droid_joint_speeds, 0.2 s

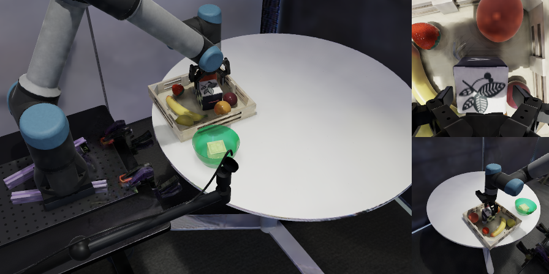R joints -175 -59 105 -136 -90 -77, 580 182 89, 0 0 -100, 99 -15 0, 85. Camera -17 -952 1096, 32 63 -70, 89 -46 -1

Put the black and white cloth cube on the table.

[0.00, 0.07, 0.02, -0.09, 0.00, 0.00, 0.00]
